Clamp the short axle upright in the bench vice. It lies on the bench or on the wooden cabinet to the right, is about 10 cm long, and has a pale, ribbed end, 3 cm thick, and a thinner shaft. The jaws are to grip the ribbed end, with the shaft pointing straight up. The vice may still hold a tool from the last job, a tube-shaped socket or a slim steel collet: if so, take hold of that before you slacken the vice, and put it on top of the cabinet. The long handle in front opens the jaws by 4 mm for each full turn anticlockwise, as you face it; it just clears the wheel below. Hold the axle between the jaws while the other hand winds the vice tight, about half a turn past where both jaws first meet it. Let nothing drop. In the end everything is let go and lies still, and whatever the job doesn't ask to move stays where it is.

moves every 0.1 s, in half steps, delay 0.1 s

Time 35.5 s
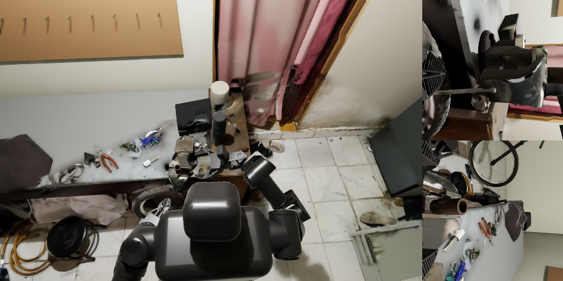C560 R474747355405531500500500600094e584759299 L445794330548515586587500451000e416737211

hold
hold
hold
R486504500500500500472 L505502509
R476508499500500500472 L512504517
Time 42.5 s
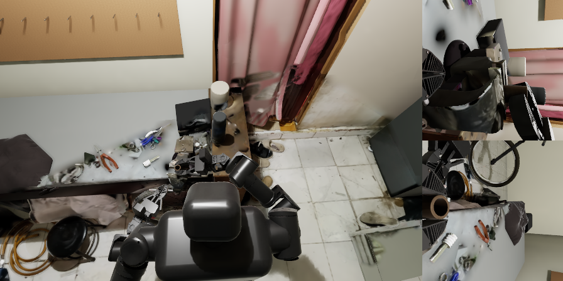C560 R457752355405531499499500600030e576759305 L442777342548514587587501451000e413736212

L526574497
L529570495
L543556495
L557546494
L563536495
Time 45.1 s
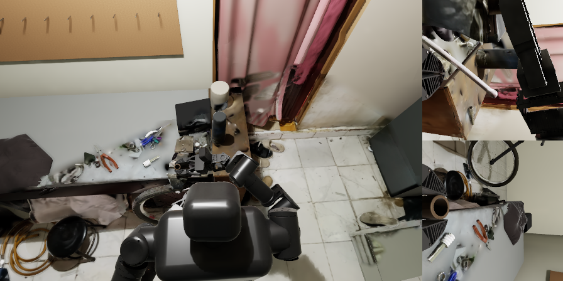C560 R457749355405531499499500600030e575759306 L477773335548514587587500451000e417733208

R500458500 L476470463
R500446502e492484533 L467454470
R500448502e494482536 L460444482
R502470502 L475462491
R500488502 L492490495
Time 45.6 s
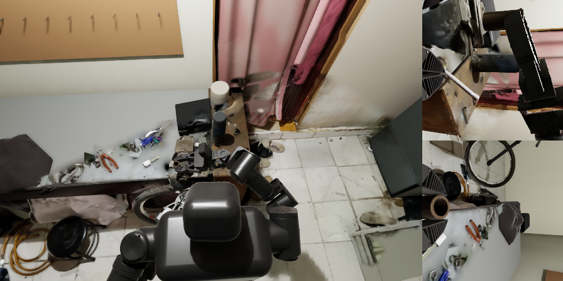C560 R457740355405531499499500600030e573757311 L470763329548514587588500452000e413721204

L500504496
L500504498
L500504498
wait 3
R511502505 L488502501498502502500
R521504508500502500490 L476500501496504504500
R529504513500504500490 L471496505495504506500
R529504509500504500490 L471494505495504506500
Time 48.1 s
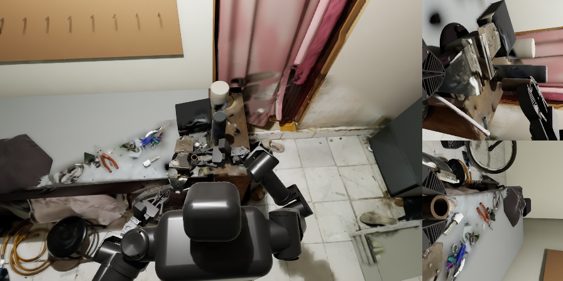C560 R477742364405531509509500600030e587756303 L448762332553530579583502444000e401708206

R529510511500504500490 L473500507495502506500e479486512
R529510511500506500490 L473500507495504506500
R521510506 L479500506
R519510506 L479500508498502504514
R523512509500504500490 L479502510496502504511
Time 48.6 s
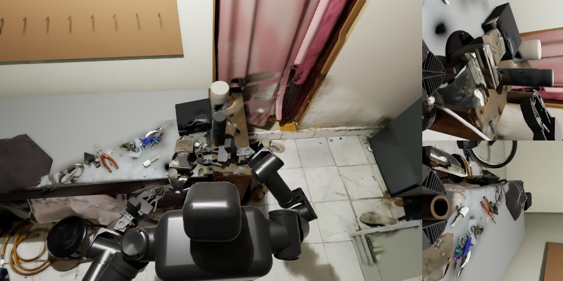C560 R483744366406531512513500599030e590755300 L442762333554535576581503442001e397706208

R527518511 L476502514497502506510
R527518511500506500490 L476502516497502506500
R527518511 L474502517496502504500
R527518511498504500490 L474500517498504504500
R527518511498504500490 L474500515497504506500
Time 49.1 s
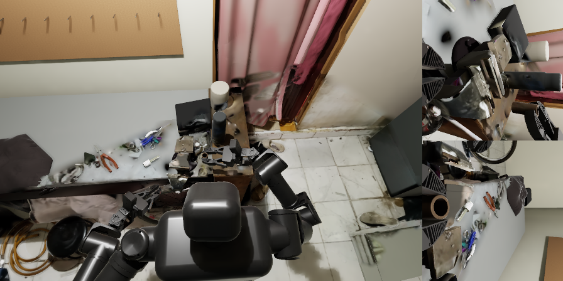C560 R489747369406530515516500599030e594755296 L437763336555540574580503440010e393706211

R521514508 L481500512
R521516506500504498490 L482500514498502504513
R523516509 L480502516498502504513
R527518509500506500490 L478502520498502504510
R527518511 L478502520496502504500
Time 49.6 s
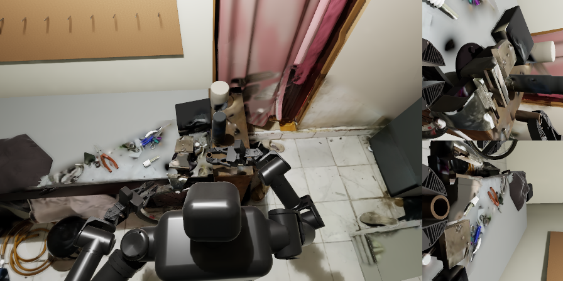C560 R494750370406531518519500598030e596755293 L432763339555544571578504438019e390707215

R527520511500506498490 L478502520495502506500
R527518511 L478502520497502506500
R527518509500504500490 L478502520498504504500
R521514506 L482500514
R519516506498504500490 L482500514498502504512
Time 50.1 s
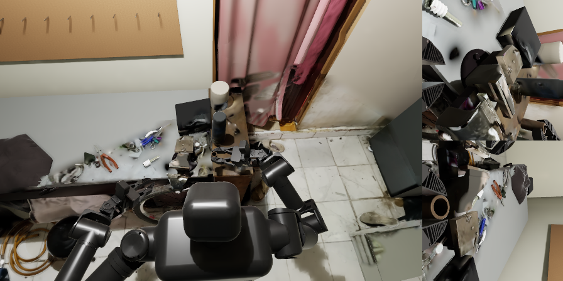C560 R500753373407530522523499597030e598755289 L427765343555548568576503436022e385707220

R523516509 L482502514496502504512
R527520511498504498490 L480502518497502506510
R527520511500506498490 L480502520497502506500
R525518509 L480502518496502504500
R527520509500504500490 L480502518496502504500
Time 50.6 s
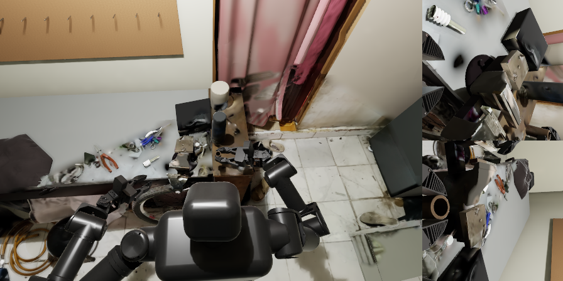C560 R505757376408530525526500597030e599754286 L422766347555553565575503434034e381707225

R527520509498504498490 L480502518498502504500
R521516506 L486500515500502504500
R517518506500502500490e495506487 L484502514498502504510
R517524506500504500490e494508483 L480502518495504506510
R516530504 L478502522495504506508
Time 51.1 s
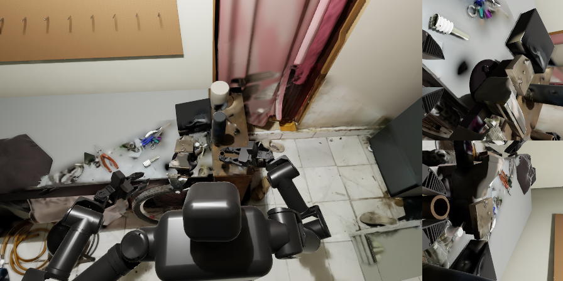C560 R510761378409531527529500596030e600754283 L418767350555557561573503432038e378707230

R517526506 L478502522495504506500
R517526506500502500490 L478504522493504505500
R514522504 L480502518496502504500
R508524501 L482502518498502504509
R506526501 L480506520495502506509
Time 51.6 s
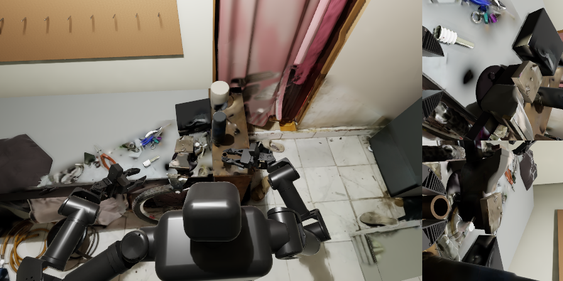C560 R514767379409531529531500595030e599755281 L413768355554562556571503429044e374706238

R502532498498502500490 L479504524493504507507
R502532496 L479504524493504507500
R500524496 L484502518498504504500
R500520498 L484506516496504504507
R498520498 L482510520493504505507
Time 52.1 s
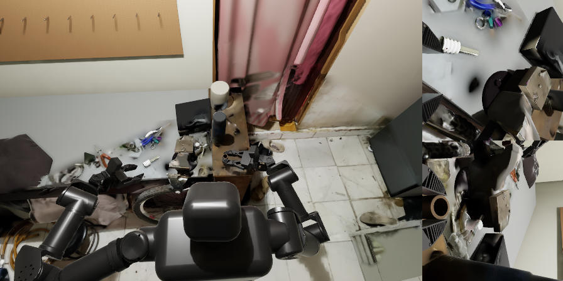C560 R514773380410531530532500595030e598756280 L409770359553568551568502427052e371704246

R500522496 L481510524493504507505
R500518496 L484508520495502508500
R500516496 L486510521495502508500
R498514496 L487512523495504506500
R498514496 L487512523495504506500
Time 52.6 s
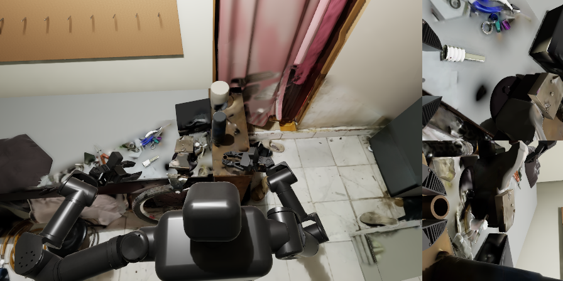C560 R515776380410531530532500595030e597756279 L406773364551573545565501424057e368702254

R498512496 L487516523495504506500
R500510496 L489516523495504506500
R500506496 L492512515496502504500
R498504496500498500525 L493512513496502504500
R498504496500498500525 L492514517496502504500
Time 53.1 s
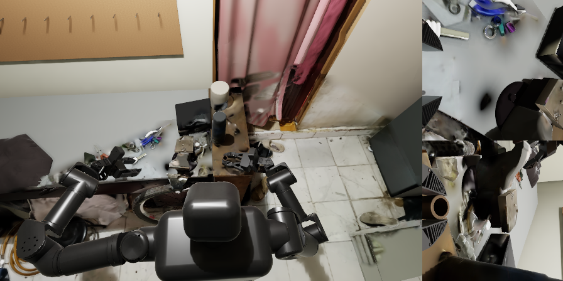C560 R515778380410531530532500595030e597757279 L403776369549577540563500422057e367701263

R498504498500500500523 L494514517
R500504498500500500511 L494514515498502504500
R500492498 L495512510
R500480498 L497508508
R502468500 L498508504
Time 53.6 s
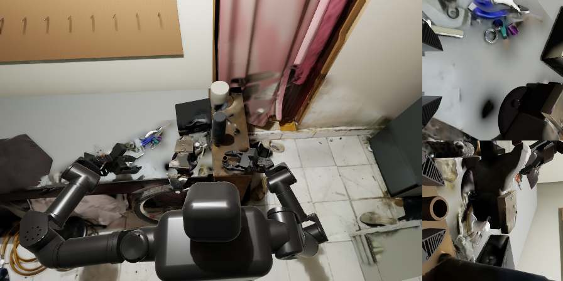C560 R514777379409530530531500595054e597757279 L402778373548579538562500421057e367699269

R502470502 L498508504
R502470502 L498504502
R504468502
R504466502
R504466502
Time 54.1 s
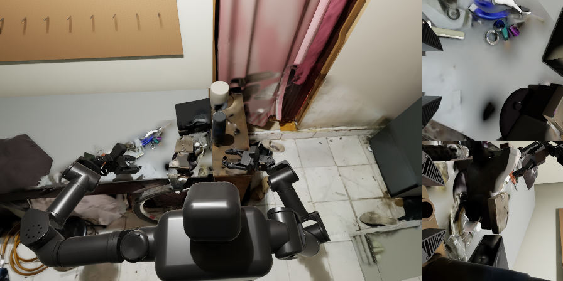C560 R514771379409530529531501595054e599756279 L402779373548579538562501421057e367699270

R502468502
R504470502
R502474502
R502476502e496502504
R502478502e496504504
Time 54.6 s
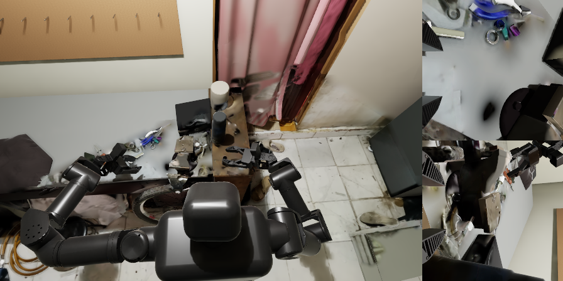C560 R515765379409531529531500595054e600755280 L402780373548579538562500421057e367699270

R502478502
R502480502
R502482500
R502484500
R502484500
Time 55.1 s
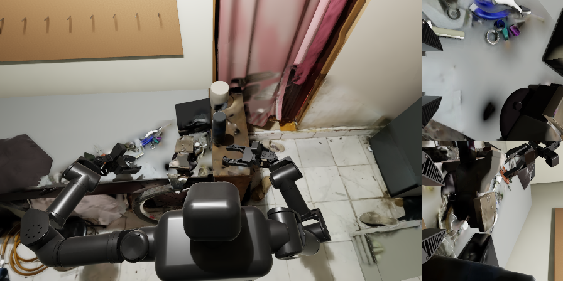C560 R515761379409530530531500595054e599755281 L402780373548579538562500421057e367699270

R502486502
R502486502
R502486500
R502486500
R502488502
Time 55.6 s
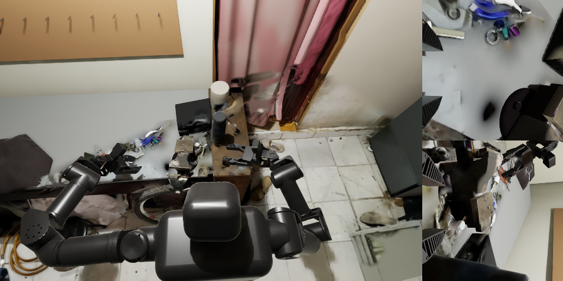C560 R515758379409530530531500595054e600754282 L402780373548579538562500421057e367699270

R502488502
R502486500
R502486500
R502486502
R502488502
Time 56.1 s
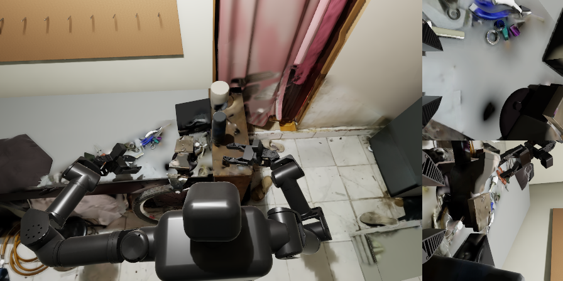C560 R515756379409530530531500595054e600754282 L402780373548579538562500421057e367699270

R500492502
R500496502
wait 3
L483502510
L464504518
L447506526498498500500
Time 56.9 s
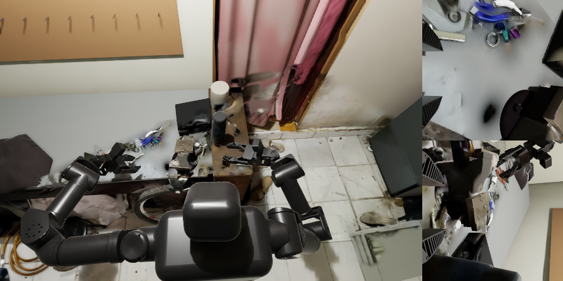C560 R515755379409530530531500595054e600754283 L401779374548579538562500421057e367699271

L439510528
L441514528500496502500
L445520524
L470534517
L491544511
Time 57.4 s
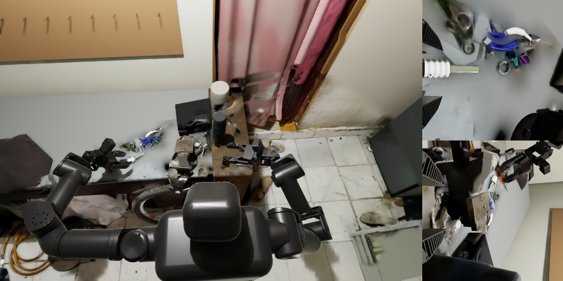C560 R515755379409530530531500595054e600754283 L387782382547579540563501423057e367698279

L504546502
L506538501
L506528501
L506522501
L504516500
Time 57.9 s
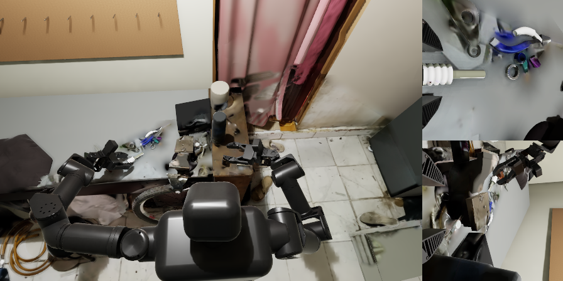C560 R515755379409530530531500595054e600754283 L387790384547579539563501423057e368699285

L504512500
L502508500498500500460
L502504498498500500460
L502502498498500500460
L502502498500500500468
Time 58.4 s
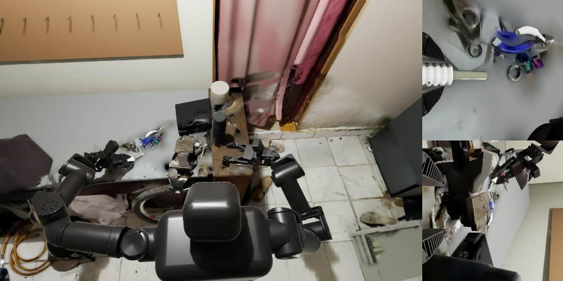C560 R515755379409530530531500595054e600754283 L387792384547579539564500423030e369699286

L502502498500502500471
L502502498500502500471
L502502498500500500471
L500490498
L500478498
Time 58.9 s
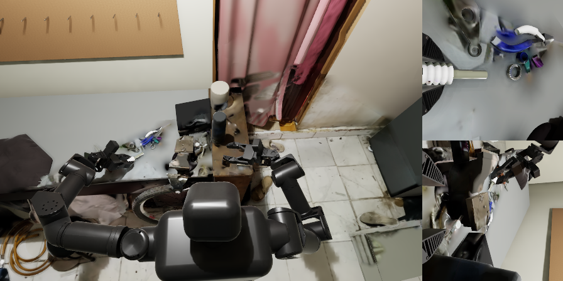C560 R515755379409530530531500595054e600754283 L387792383547579539564500423029e369699286

L500450502
L503426508
L505444513
L505474511
L504494504
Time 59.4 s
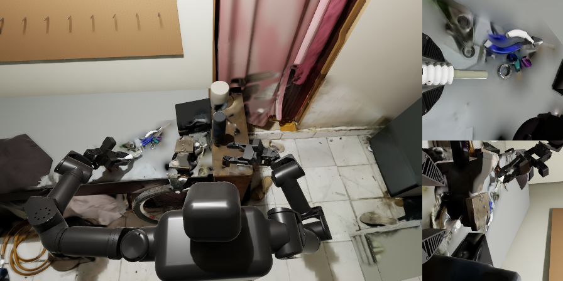C560 R515755379409530530531500595054e600754283 L387783383547580539564500423029e368698281

L502496504
L502496504
L502496504
L502496502
L500496502
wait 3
R492496495500498500500 L511494495502502496490
R483492492500494502500 L519488490505504490490
R479492492500492504500 L525486489505504489490
R477494491499494506500 L526488487505502489490
R483496494498496504500 L521494488503502492490
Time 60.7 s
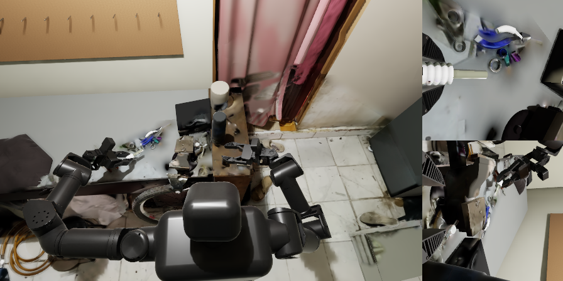C560 R512753378408529527528500596054e600754284 L391779382552575541562499422029e367698279

R483496494500494504500 L517494488503502492490
R481492494500494504500 L524490486503504490490
R479496494500494504500 L526490483503504490490
R479494494500494504500 L526490485505504490490
R479494492499494506500 L526490485505504489490
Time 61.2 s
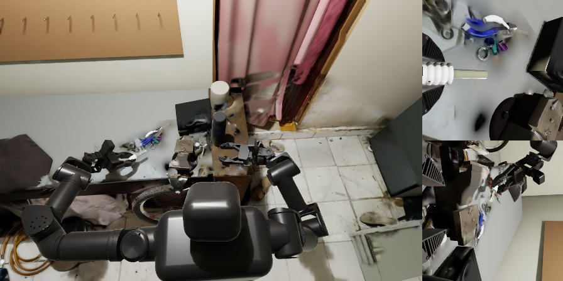C560 R507752376406526522523501597054e598755286 L396776380559569542560498420029e367699275

R479494492499494506500 L526492485503504488490
R485496494498496504500 L518496486503502492490
R485496494498494502500 L517496488503502494490
R481494494500494504500 L522492486503502492490
R477494493500494504500 L528490485503504490490
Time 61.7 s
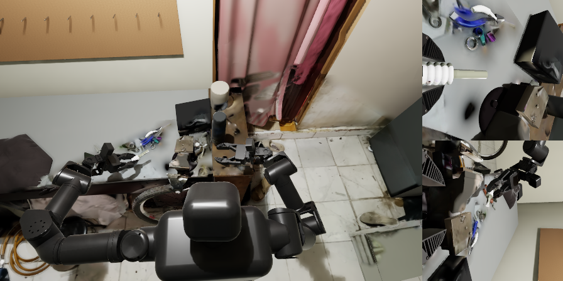C560 R502750374404523517518501598054e596756288 L401773377565562544558497419029e367700272

R477494491500494504500 L526490483503504490490
R479494492500494504500 L526490483505504490490
R479494492500494504500 L526490485505504489490
R481494494500494504500 L522494486503502490490
R481494494500494504500 L522494486503502492490
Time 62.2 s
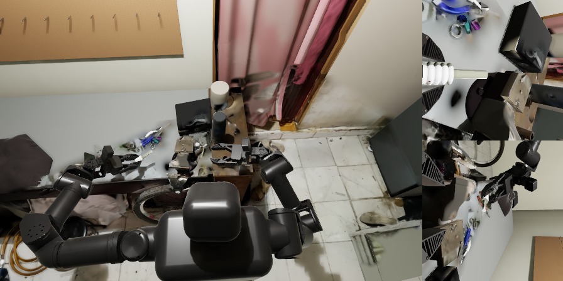C560 R497748372403520512513502599054e594757290 L407769374571554545555496417029e367701269

R481494494500494504500 L524492484503502490490
R479494492500494504500 L528490485503504490490
R477494491497494506500 L526492485503504490490
R477494491497494506500 L526490485505504490490
R477494493500494504500 L526490483503504490490
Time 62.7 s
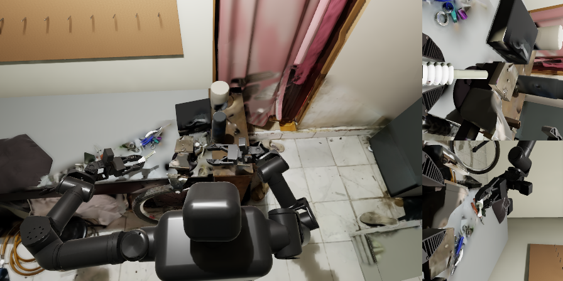C560 R492746370402516507508502600054e591758292 L413766372577546545553495415029e367701267

R483494494500494504500 L522492486503502490490
R483494494500494504500 L522492486503502490490
R481494494500494504500 L524494484503502490490
R477494491500494504500 L526490483503504490490
R477494491500494504500 L526490483503504490490
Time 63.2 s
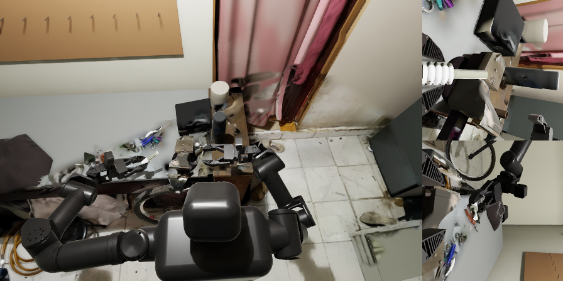C560 R487744368401513502503502600054e588759295 L418763369581538545550495414029e367702265

R477494491500494504500 L526490485505504490490
R479494494500494504500 L528490485505504490490
R482494496500494504500 L522494486503502492490
R482494496500494504500e477508506 L522492486503502490490
R481492494500494504500e477508506 L524490486503504488490
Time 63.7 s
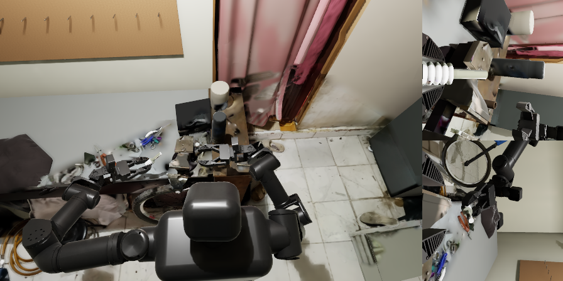C560 R482743366401510498498502600054e585759297 L424760366584530544548495412029e367702264

R479490494500494504500 L526490485503504490490
R479492494500494504500 L528490485503504490490
R479492492500494504500 L526488485503504488490
R479492492500494504500 L526490485503504488490
R484494496 L520494486503502492490
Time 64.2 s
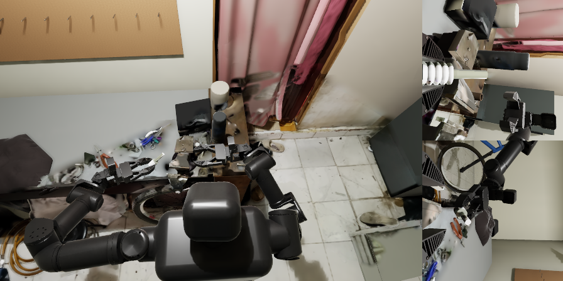C560 R477740364401506492492501600054e580760299 L430755363588519543545495411029e367702265

R473478491499490506500 L534476480508506485490
R457462485499482510500 L551452471513510473490
R454452483498480514500 L556444468513512469490
R459450486500480514500 L549444471513510469490
R465454488501480512500e481482546 L543448475515510469490
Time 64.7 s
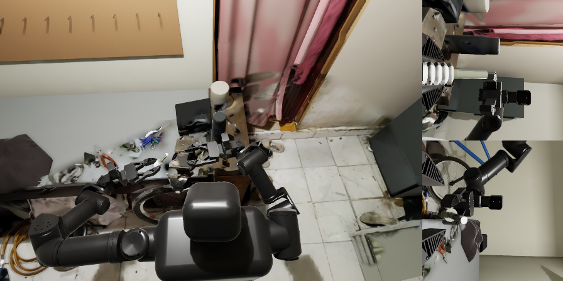C560 R468732361402498480480500598054e574760305 L439744358592497538538497408029e367703269

R469456491501482512500e487478547 L539452476513512469490
R476468495501484508500 L532464479511510475490
R479472494499486508500 L526472483510508479490
R488484497500492504500 L515488490503504488490
R496496500e503494508 L507504495
